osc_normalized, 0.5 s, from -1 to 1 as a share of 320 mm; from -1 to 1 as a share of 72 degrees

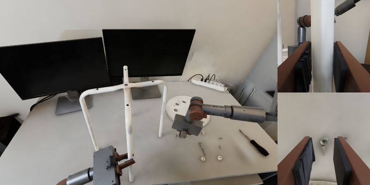R 580 -276 39, 0 0 -100, 35 94 0, 20. L 366 23 225, 26 -93 27, -97 -25 7, 19. Base. Head 0 42. Camera 152 -2 761, 75 -1 -67, 0 -100 1

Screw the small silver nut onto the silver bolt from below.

[0.002, 0.002, -0.019, 0.000, 0.000, 0.000, 0.49, 0.000, 0.000, 0.000, 0.000, 0.000, 0.000, 1.00, 0.000, 0.000, 0.000, 0.000, 0.000]
